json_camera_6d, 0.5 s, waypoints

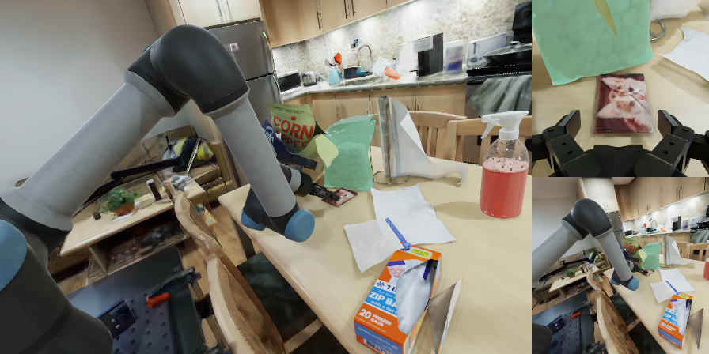R 203 56 855, 79 27 55, 50 22 -84, 85. Camera 460, -24 -89 -38
{"arm": {"position": [0.203, 0.056, 0.855], "rotation": [0.346, -0.938, -0.036, 0.503, 0.218, -0.837], "gripper": 0.085}}

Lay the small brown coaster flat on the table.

{"arm": {"position": [0.213, 0.062, 0.857], "rotation": [0.348, -0.937, -0.024, 0.516, 0.213, -0.830], "gripper": 0.085}}
